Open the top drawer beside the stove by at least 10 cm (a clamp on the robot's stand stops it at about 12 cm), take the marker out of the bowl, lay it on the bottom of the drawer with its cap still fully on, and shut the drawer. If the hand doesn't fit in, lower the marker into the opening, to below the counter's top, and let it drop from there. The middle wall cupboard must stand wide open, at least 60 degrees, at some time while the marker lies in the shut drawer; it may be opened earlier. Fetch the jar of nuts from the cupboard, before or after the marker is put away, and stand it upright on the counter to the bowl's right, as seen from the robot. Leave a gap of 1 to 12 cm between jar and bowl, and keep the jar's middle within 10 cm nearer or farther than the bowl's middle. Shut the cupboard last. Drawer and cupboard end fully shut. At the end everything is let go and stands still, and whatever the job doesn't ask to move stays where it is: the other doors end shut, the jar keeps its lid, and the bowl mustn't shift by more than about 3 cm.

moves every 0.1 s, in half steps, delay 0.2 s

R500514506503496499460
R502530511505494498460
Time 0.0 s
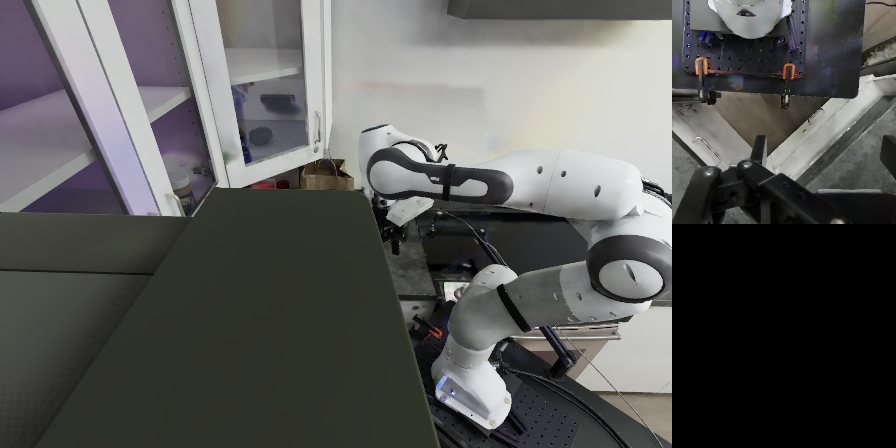C537 R534652405514596476430492429088e620584350

R502556524509486493460
R504578536514480490460
R503584537514478490465
R505588540514476490475
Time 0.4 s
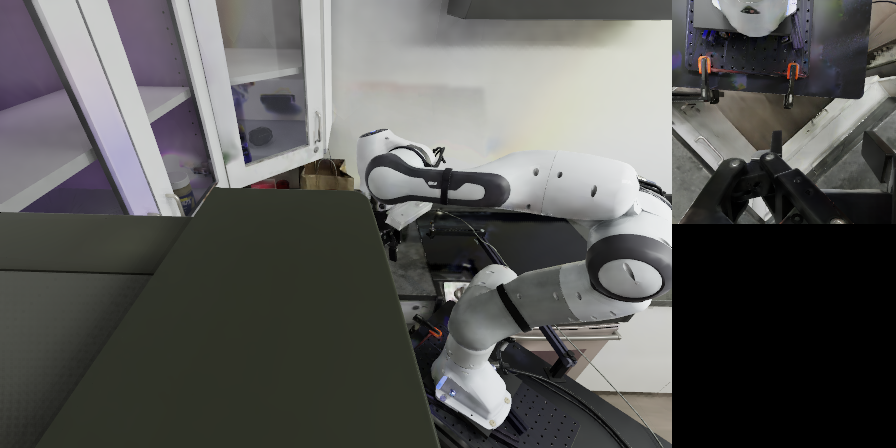C537 R535657407517596479432496427055e619584351

R505590540515476488485
R506592543517474489495
R503568533514480492500
R503570533514478492500
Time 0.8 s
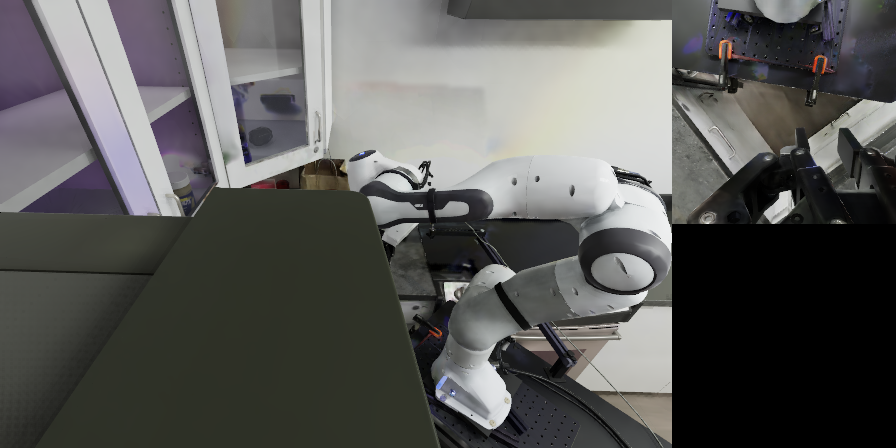C537 R536670412524596488440505420030e616582353

R502572537514478492500
R504582542516474491500
R503566533511480493500
R503570533512478491500
